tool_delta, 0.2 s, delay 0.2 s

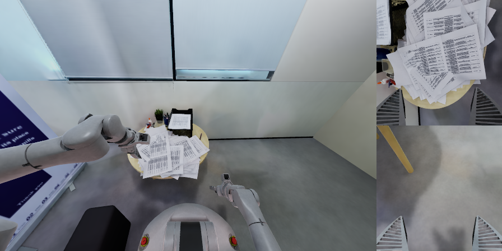R 250 845 379, 0 87 49, 100 1 -1, 119. L -271 471 437, -6 84 53, 4 54 -84, 119. Base. Camera 756, 1 58 81, 100 -2 0

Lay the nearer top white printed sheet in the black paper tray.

R500500500500500500500 L500500500 B515513485
